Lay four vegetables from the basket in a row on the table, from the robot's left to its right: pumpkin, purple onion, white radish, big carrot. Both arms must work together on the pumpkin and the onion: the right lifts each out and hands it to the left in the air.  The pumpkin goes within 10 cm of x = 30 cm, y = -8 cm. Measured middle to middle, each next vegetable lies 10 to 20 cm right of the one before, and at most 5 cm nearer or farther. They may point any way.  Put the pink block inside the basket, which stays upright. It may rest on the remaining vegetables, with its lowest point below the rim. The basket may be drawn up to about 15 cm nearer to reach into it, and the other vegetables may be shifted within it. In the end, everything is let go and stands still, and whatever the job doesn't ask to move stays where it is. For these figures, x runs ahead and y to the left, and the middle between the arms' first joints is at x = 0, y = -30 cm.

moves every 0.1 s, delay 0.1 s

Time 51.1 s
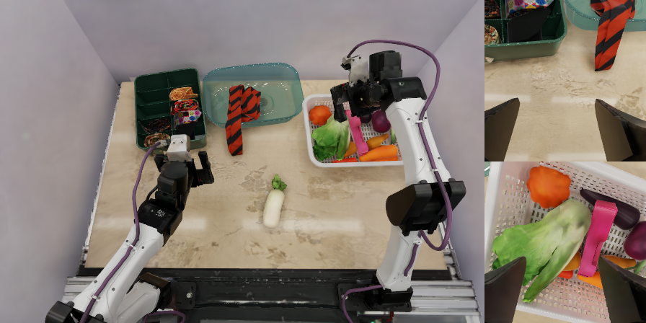C567 R576687370483585550594497535083 L461691330505549587599487501086

R481512522503491501500
R482513519502492501500
R484513516502493501500
R488513512501494501500
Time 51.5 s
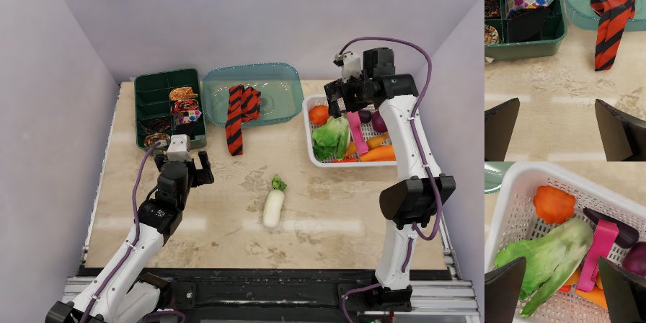C567 R572688375480583552591496541083 L461691330505549587599487501086

R489511512501495501500
R489511513501495501500
R487512514501495501500
R487514513500494501500
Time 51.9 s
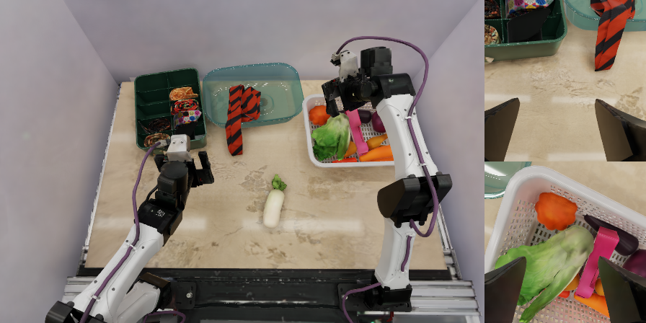C567 R571688377478582553590495543083 L461691330505549587599487501086

R488514510500495500500
R491513507499496500500
R493513503498497500500
R494513503498497501500
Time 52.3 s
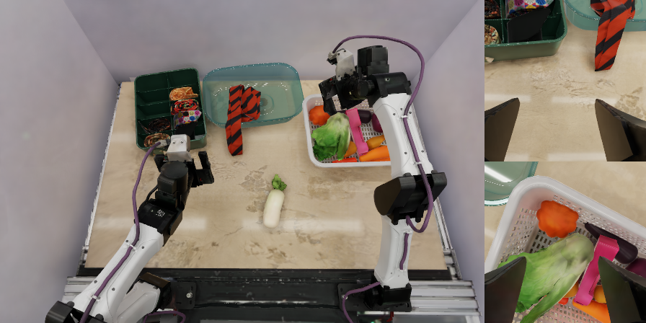C567 R569689379477581554589495546083 L461691330505549587599487501086

R494513504498498501500
R494513504498498501500
R495512503
R496508502
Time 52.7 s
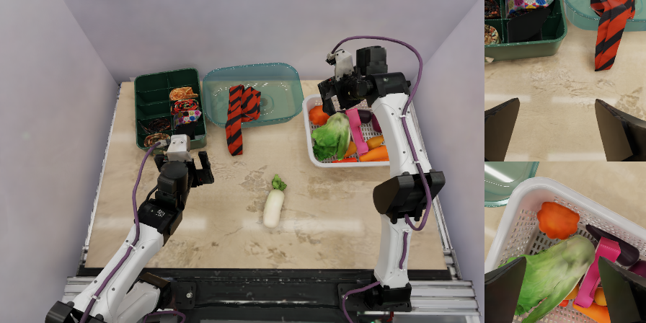C567 R569690379476581553588495546083 L461691330505549587599487501086

R497502500
R499498500
R500497500
R500497500
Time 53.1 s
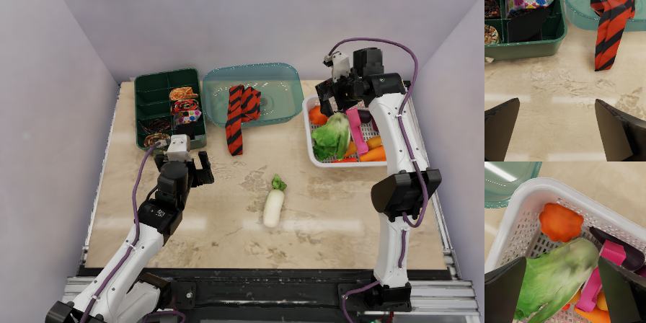C567 R568692380475582552588496548083 L461691330505549587599487501086

R501498500
R501500499
R501502498
R501501498
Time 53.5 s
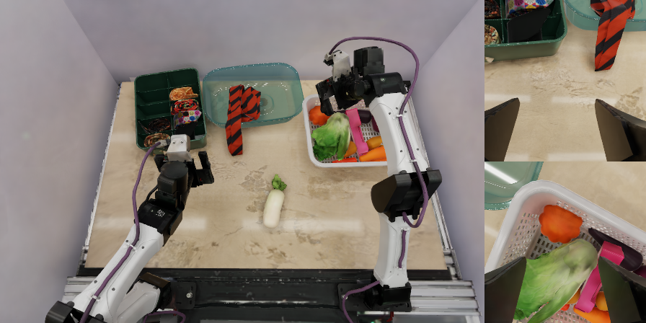C567 R568691380475581553588496548083 L461691330505549587599487501086

R501502498
R501502498
R500507499
R499512500498500499500
R498526503496500499500
R496535508496500499500
R496534508496500499500
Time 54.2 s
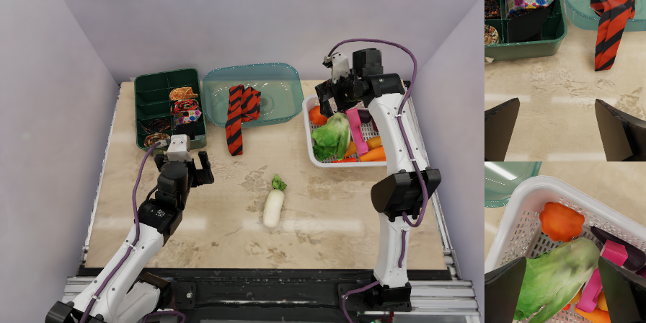C567 R567694379475583551588497548083 L461691330505549587599487501086

R495540510495500499500
R495535510497500499500
R496527511499501499500
R497523510499501499500
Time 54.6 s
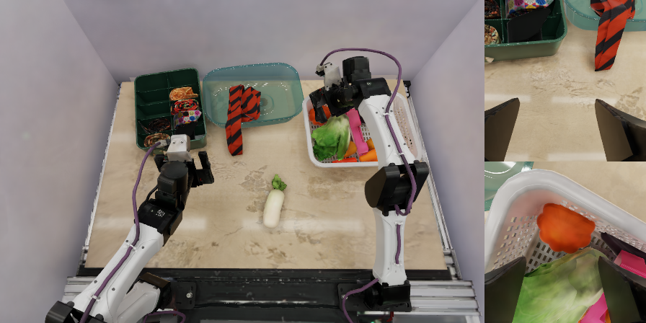C567 R566707380476586544587500549083 L461691330505549587599487501086

R498519510
R499519509
R500516506500501499500
R500516505
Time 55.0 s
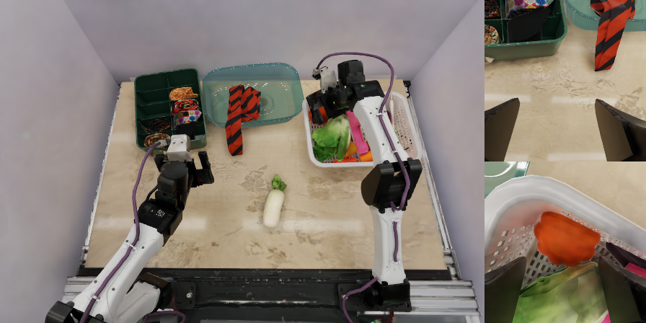C567 R565712382476587543587500549083 L461691330505549587599487501086

R500516505
R500518504
R500519504499501499500
R500517503
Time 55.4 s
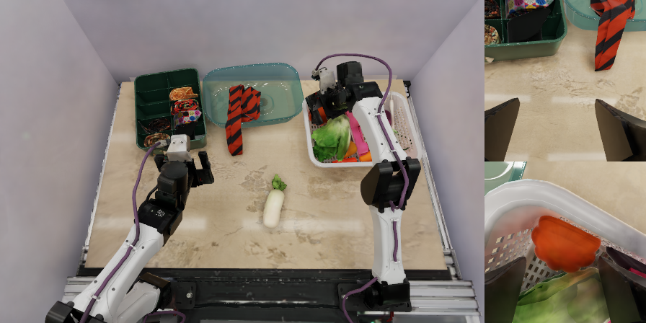C567 R565714383476587543587500549083 L461691330505549587599487501086

R500516502
R500514502498502499500
R500511502
R500511502
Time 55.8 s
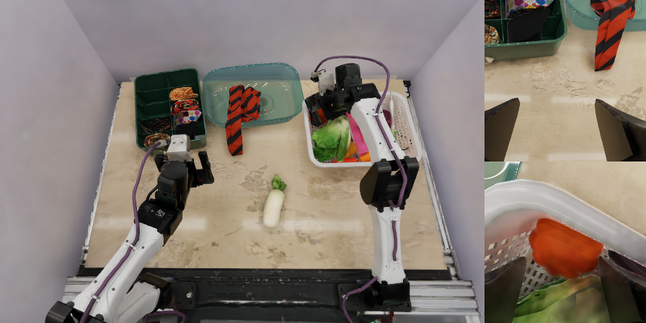C567 R565717383476587542587500549083 L461691330505549587599487501086

R500508502
R500506501
R500505501
R500504500
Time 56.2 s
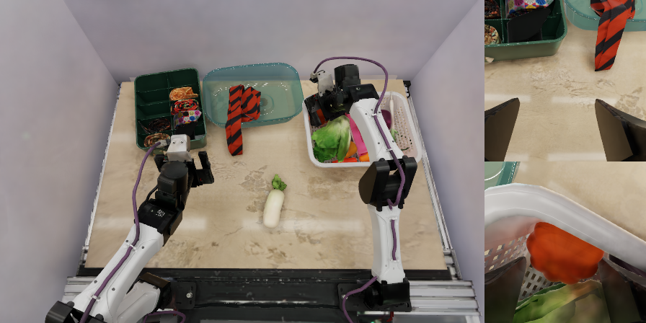C567 R565718383476587542587501549083 L461691330505549587599487501086

R500503500
R500503500
R500503500500501499460
R500503499500500500460
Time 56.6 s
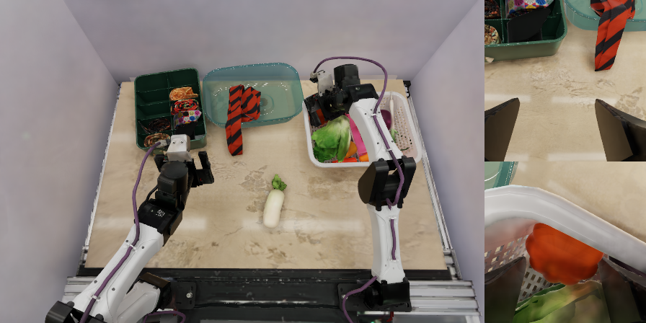C567 R565719384477588542588500548078 L461691330505549587599487501086

R499503498499500500460
R499503498499500500460
R499503498499500500460
R499503498499500500460
